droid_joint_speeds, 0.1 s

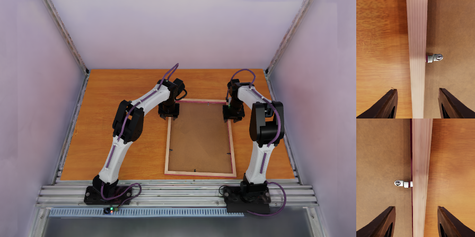R joints 5 117 85 -61 0 7, 367 -273 46, -6 -1 -100, -4 -100 1, 41. L joints -34 138 119 -72 2 -31, 382 43 45, -4 -1 -100, -5 -100 1, 42. Camera -163 4 967, 51 -1 -86, 0 -100 1

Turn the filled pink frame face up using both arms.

[0.00, 0.03, -0.06, 0.09, 0.00, 0.00, 0.55, 0.00, -0.03, -0.16, 0.17, 0.01, 0.00, 0.54]
